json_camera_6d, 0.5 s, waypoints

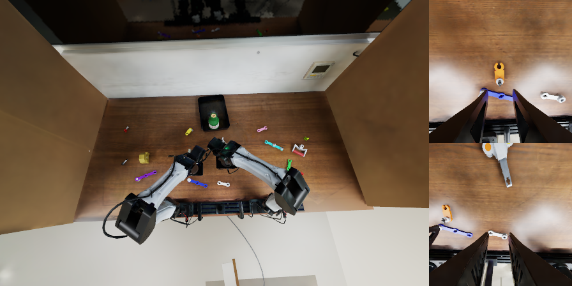R 57 119 810, 2 35 94, 100 -4 -1, 32. L -105 154 838, 3 28 96, 100 -4 -2, 40. Camera 910, -1 -37 -93
{"right": {"position": [0.057, 0.119, 0.810], "rotation": [-0.038, -0.937, 0.348, 0.999, -0.043, -0.007], "gripper": 0.032}, "left": {"position": [-0.105, 0.154, 0.838], "rotation": [-0.029, -0.960, 0.279, 0.999, -0.035, -0.018], "gripper": 0.040}}

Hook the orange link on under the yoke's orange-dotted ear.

{"right": {"position": [0.063, 0.125, 0.806], "rotation": [-0.045, -0.930, 0.366, 0.999, -0.044, 0.009], "gripper": 0.031}, "left": {"position": [-0.104, 0.158, 0.851], "rotation": [-0.045, -0.958, 0.282, 0.999, -0.047, -0.001], "gripper": 0.041}}
